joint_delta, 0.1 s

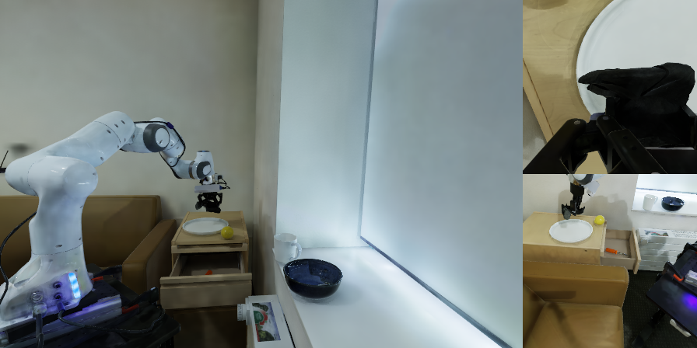R joints 18 57 0 -69 -1 139 -21, 777 245 316, 21 6 -98, -59 80 -8, 56. Camera -205 -846 709, 79 60 -13, 60 -80 1

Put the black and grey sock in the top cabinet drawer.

R479372510339502515464460
